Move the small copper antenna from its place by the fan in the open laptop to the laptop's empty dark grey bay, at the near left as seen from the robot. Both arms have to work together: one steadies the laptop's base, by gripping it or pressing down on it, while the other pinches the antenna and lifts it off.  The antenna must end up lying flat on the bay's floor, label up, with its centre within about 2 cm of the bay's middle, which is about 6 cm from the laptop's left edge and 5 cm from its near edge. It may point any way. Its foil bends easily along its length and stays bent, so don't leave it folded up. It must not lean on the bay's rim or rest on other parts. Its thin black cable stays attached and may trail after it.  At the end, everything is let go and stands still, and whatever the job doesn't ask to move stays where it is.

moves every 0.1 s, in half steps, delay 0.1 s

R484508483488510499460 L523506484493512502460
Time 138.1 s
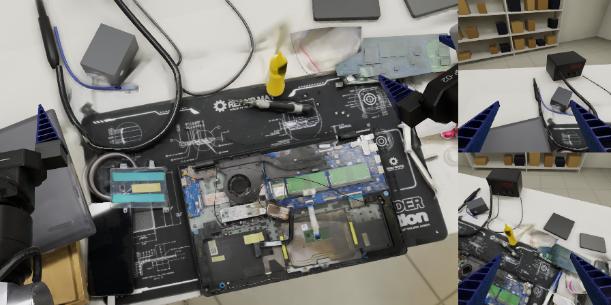C573 R560666333455555571583497555104e616671250 L422668314482524595598500519103e447693201

R470514466474522497460 L547512468489524503460
R455514460476518495463e507446548 L549516458491522504460e455494454
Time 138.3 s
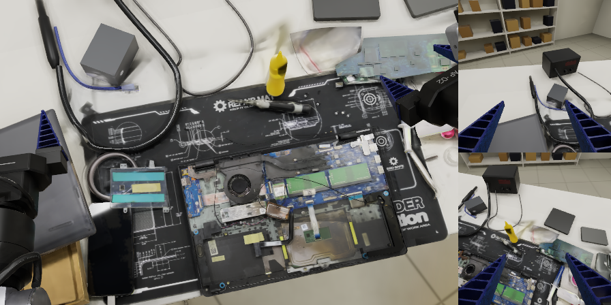C573 R559668331460561569587501549080e615669253 L426669312488527596599501512080e445693200

R455516460483512495482e512446537 L549518458491516504460e462494452
R460522457483512495493 L558520458490518505460
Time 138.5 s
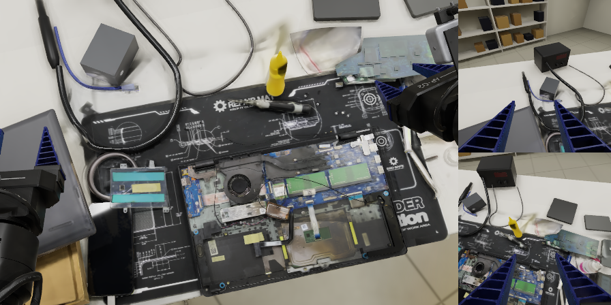C573 R554669327465566566590504543056e615664258 L431671307495530595600502505050e441692195

R474512474488508497500 L539512474495512503460
R472512475490506497500e501460525 L535516473495512503473
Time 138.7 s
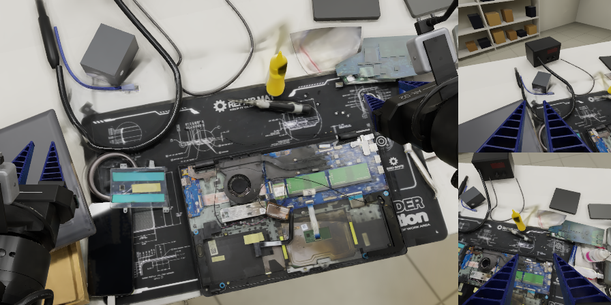C573 R551671323469571563592505539053e615660261 L436672303500533594600503499018e439692192

R466522465484514498500e496452534 L550520464491516502491
R462526460480514496500 L555524460491518504500
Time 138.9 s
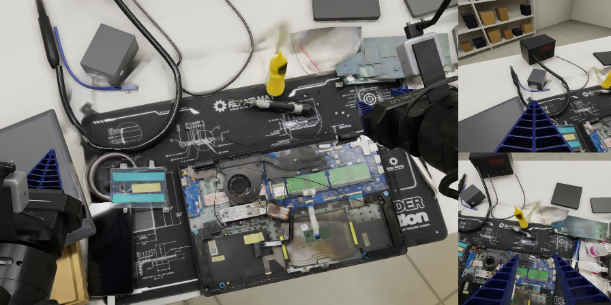C573 R548673320472574561594507534053e614657264 L441674300504535594600504494000e439692189

R474516476488506497500 L534514474495512503500e490496476
R474518476488506497500e487470523 L535520473493510502500
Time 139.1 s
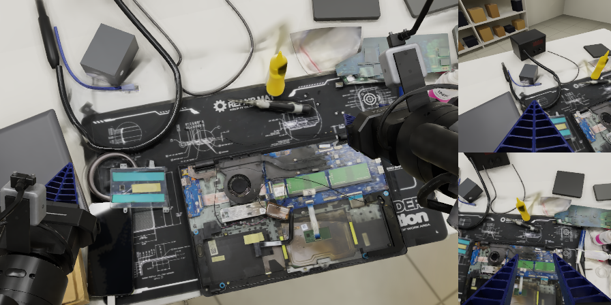C573 R544675316476578558595508530053e611653268 L446676297509538592599505488000e439692187

R470528466484514498500e479464531 L549524466493514502500
R464530465482514497500 L557530460491518502500
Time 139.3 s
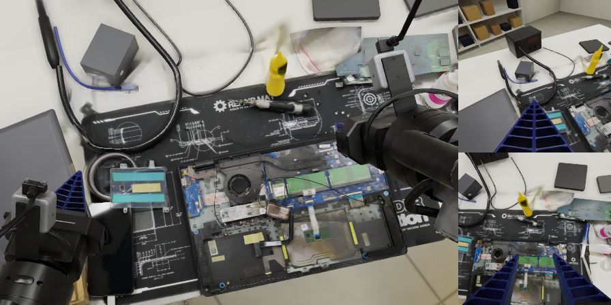C573 R540678312479582554597509524053e608650272 L451678293514540590598505482000e438692184

R476520476488508499500 L535520473493512502500
R479522479488508497500e482476520 L532522474493512502500
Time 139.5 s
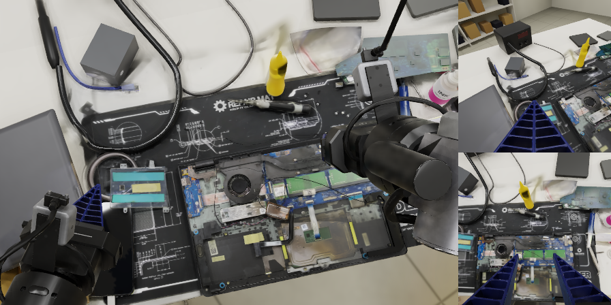C573 R538681310481584551597510520053e606649274 L455680290518542589597505478000e438692182

R473534470482514497500e473472523 L545530467493516502500
R468538468482514497500 L553538461491518504500
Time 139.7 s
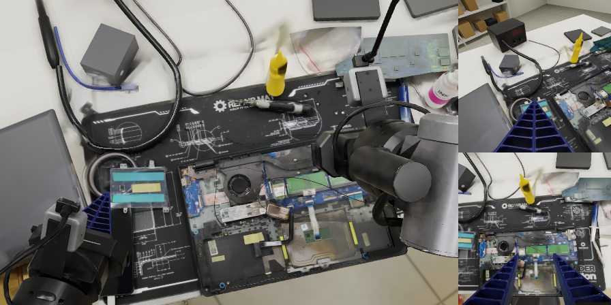C573 R535684306485588545599510514053e602647276 L460684287523545586596505472000e438692179

R479524479488508497500 L534524474493512502500
R481526480488508497500e482482513 L532526476493512502500
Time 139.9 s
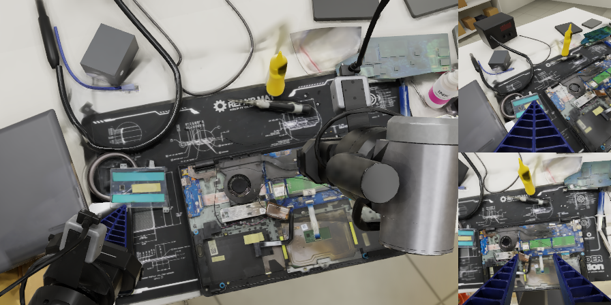C573 R532687304486590542599510510053e600646278 L463686284526547584595505468000e439692177

R476538474484514498500e475484516 L542536468493516502500
R473544470480516496500 L550544462491518502500
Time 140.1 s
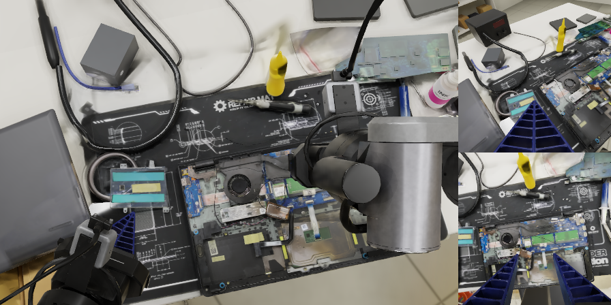C573 R530690302489592538599510506053e597645279 L467689282530549582593505463000e439692175

R481528480488510499500 L532528476493510502500
R484530483488510499500e485488508 L529530477495510503500
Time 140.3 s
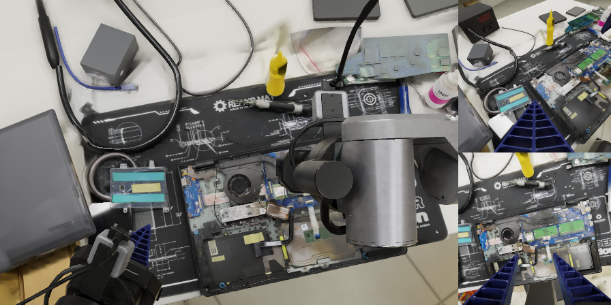C573 R528694299491594533600509500053e594645281 L471693278534552578590505458000e439692172

R481544480482514497500e481488509 L539542472493516502500
R481550478480514496500 L543552466491518502500
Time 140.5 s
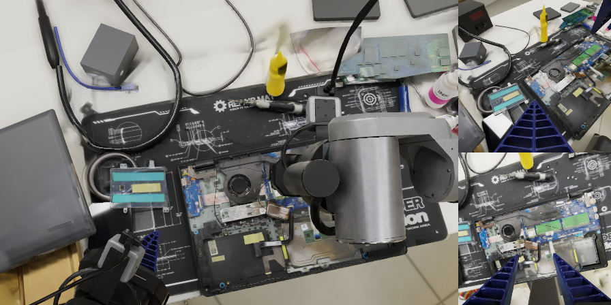C573 R526698297493596528600509495053e592645281 L474696276537554576588505453000e440692170

R486532484488510499500 L526534480493510502500
R487536486488510499500 L524540480493510502500
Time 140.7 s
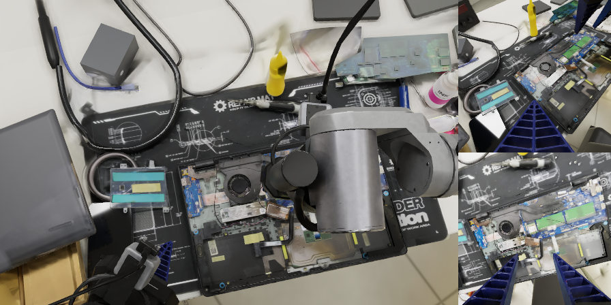C573 R524702295495597523599507490053e589646282 L478701273541556572586504448000e440691168

R484550483484514498500e484492506 L531552478493516502500
R485554481482516497500e483486508 L532560474489516501500
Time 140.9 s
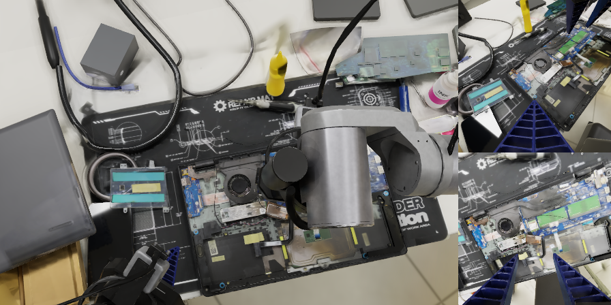C573 R522706293496598518599507486053e588646282 L481705271543558569583504444000e440691167

R494534492488510497500 L521540483492510500500
R494530492490508497500 L514534487494510500500
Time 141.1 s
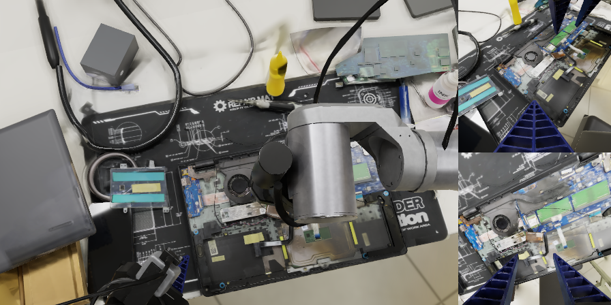C573 R521711291498599512598505481053e586645283 L484710269547560565580503440000e440691166

R493530494490508499500 L511536491496510501500
R496530493490508499500e493492502 L510534493496508501500
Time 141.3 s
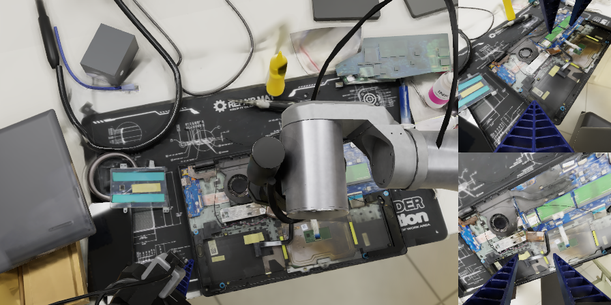C573 R520715290498600508597503477053e585646283 L485714268549561562577502436000e440691165

R497524495492508498500e495484505 L510528493496506501500
R500518500495506496500 L508524494498506501500
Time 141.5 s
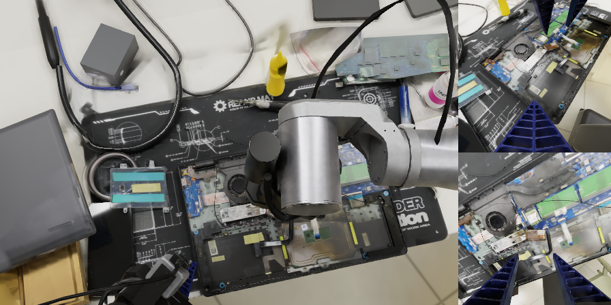C573 R519717289499600505597502475053e584646283 L486717267550562560576501435000e440691165

R499514498494504498500 L505518495
R499512498 L505514495498504499500
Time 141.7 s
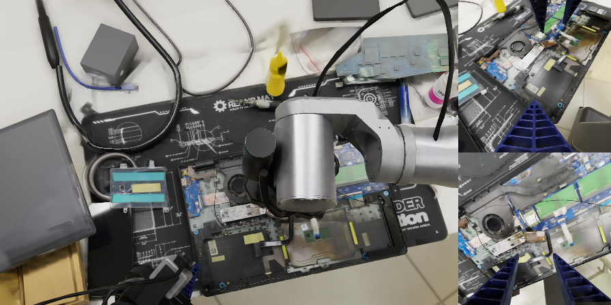C573 R519718290500600503596501473053e584646283 L487719267551563559575501434000e440691165

R499512498496502501500 L505514495
R497512495 L503514497498502501500
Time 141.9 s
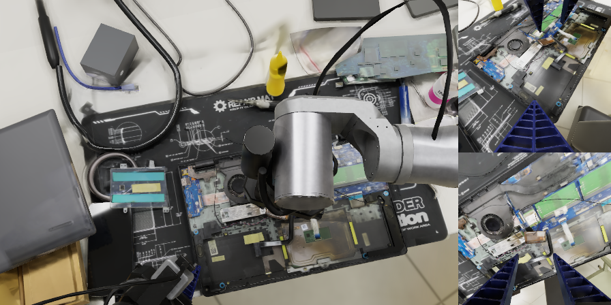C573 R519719289500600502596501472053e583646283 L488720266552563558574500433000e440690165

R499512498496504499500e497492503 L505512497498504501500
R499510498e495490503 L505512497
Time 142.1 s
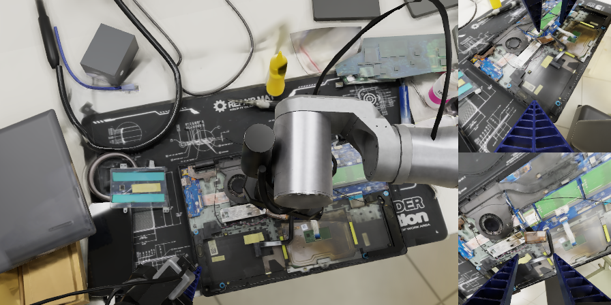C573 R518721289500600500596501472053e583646283 L488721266552564557573500432000e440690165

R501504502 L502506499
hold
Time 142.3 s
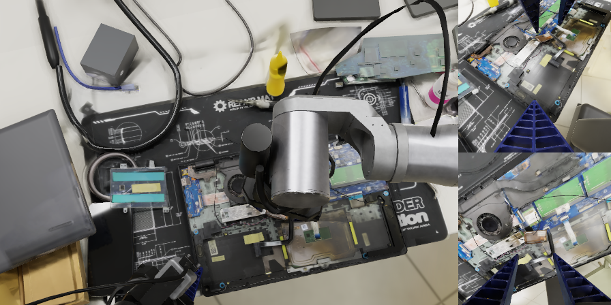C573 R518721288500600500596500471053e583646283 L488722266553564556573500431000e439691166

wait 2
R499506502 L501506498
R501510504501500502500 L502510499
